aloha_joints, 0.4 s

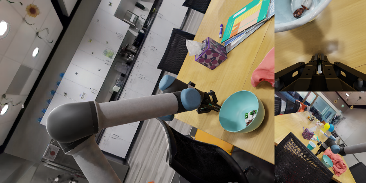R joints -195 -55 113 -148 -90 -51, 569 -17 30, 0 0 -100, 58 -81 0, 5. Camera 74 -546 568, 57 79 -21, 23 -40 -89
[-3.409, -0.967, 1.970, -2.575, -1.572, -0.887, 0.06]

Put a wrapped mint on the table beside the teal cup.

[-3.410, -0.966, 1.972, -2.579, -1.572, -0.888, 0.30]
